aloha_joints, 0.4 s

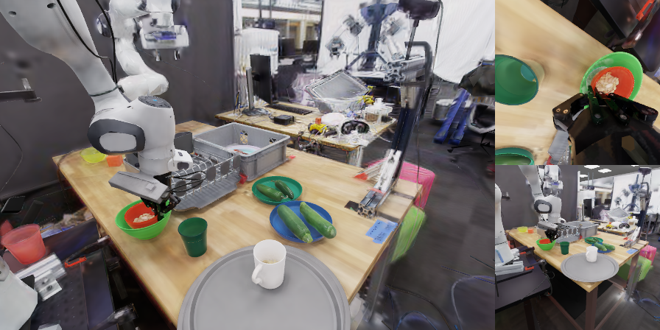R joints 18 10 -1 -156 36 160 -53, 348 116 61, -11 17 -98, -56 80 20, 5. Camera 235 -518 497, 51 74 -44, 81 -59 -5
[0.318, 0.183, -0.010, -2.718, 0.624, 2.787, -0.917, 0.06]

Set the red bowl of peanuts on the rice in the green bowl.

[0.310, 0.200, -0.003, -2.718, 0.660, 2.793, -0.947, 0.00]
